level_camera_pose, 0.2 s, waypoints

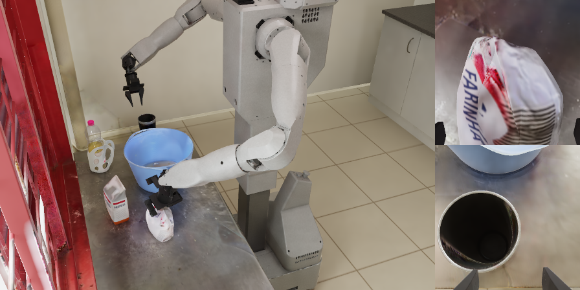R -399 1079 1937, 22 75 -63, -94 0 -33, 44. L -220 1191 1298, -24 92 30, 78 0 62, 89. Base. Head 0 61. Camera 1307, 0 56 83, 100 0 0
R400770734522575437406500467044 L445798575476592530578500562089 B500500500 E500500

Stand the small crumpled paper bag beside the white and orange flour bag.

R400770734522575437406500467045 L445801575476592530578500562090
